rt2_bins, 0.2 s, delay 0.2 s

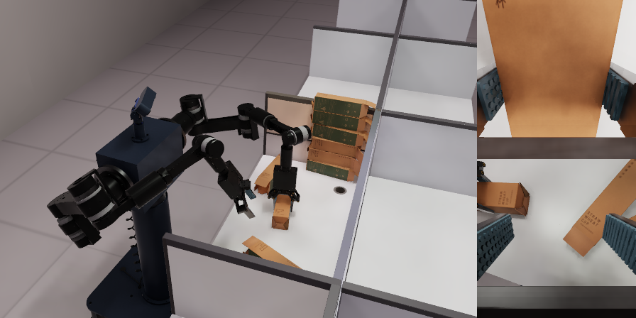R 517 -9 212, 41 30 -86, 34 -93 -15, 82. L 555 242 29, 0 1 -100, 98 22 1, 61. Base. Head 23 42. Camera 994 -1203 1304, -34 75 -56, 91 41 0

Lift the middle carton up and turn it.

0 133 123 113 121 136 97 0 128 128 128 128 128 128 76 128 128 128 128 128
